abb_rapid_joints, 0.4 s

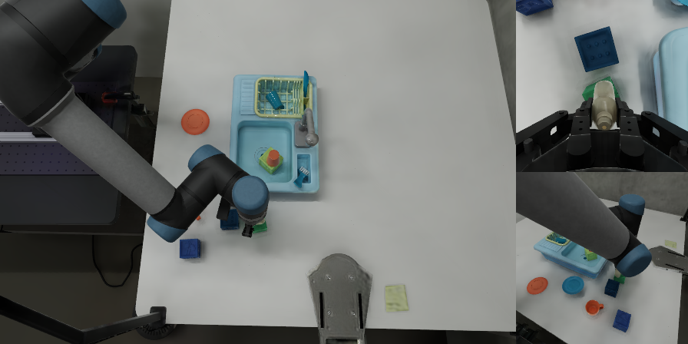R joints -219 -51 98 -137 -90 153, 575 -293 110, 0 0 -100, 21 98 0, 25. Camera 594 -456 1095, -1 29 -96, 100 2 0
MoveAbsJ [-219.0,-50.8,98.4,-137.4,-89.9,153.3], vmax, fine, tool0;
g_MoveTo 25.4;

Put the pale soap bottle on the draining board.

MoveAbsJ [-219.0,-52.0,98.2,-136.0,-89.9,153.0], vmax, fine, tool0;
g_MoveTo 0.0;
